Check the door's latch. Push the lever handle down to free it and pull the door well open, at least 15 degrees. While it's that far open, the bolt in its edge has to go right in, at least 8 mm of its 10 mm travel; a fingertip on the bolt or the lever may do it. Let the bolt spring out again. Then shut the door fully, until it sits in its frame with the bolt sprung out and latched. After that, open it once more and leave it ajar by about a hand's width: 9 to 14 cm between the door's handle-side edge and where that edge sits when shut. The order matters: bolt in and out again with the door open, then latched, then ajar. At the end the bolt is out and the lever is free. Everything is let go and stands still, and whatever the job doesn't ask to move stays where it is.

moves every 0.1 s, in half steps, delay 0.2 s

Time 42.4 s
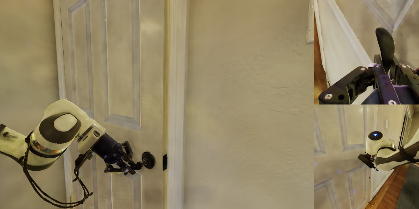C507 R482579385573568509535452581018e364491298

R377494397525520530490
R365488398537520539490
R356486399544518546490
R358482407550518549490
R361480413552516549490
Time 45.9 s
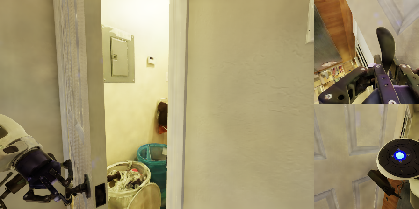C507 R443580350580556477550458576018e321492282

hold
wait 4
R498500498505500507490
R496498500513500509490
R492494505528500519490
R487490509540502530490
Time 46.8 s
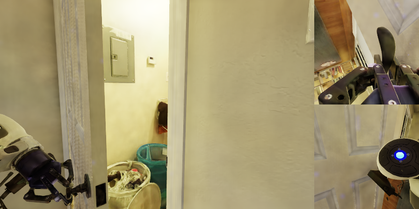C507 R443580350580556478550459576018e321491282

R483488509549504536490
R477484508555504541490
R475482506556506543490
R474480504558506545490
R476478504558506547490
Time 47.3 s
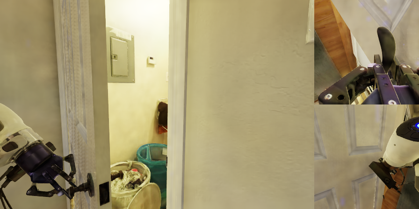C507 R443578353572569494554449567019e326480280

R476478502558504547490
R480476502556504545490
R482476502554504545490
R495480508543502538490
R509482513532500529490
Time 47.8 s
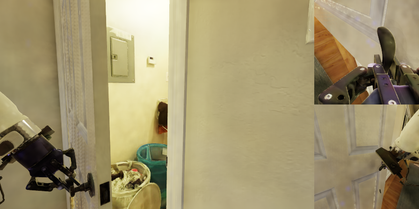C507 R442574355555581519565444551018e343460275

R532484527520498520490
R553488539513496511490
R575488555509492507490
R594490571508490503490
R607490582506488503490
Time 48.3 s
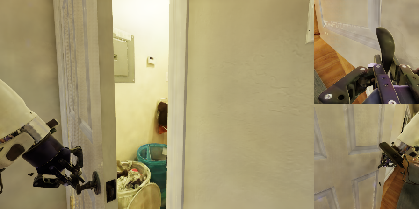C507 R446573358541585533571447547018e366450271

R612492590504486500490
R612492594504486500490
R612494598504486500490
R604494596504488500490
R598494593504490500490
